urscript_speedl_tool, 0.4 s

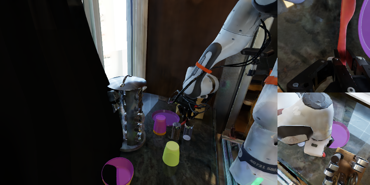R 309 499 722, 0 100 0, -64 0 77, 16. Camera 532, 1 40 92, 100 -1 0

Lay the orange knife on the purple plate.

speedl(in_tool([0.016, 0.042, -0.182, -0.02, 0.00, -0.41]), a=5)
rq_move(255)
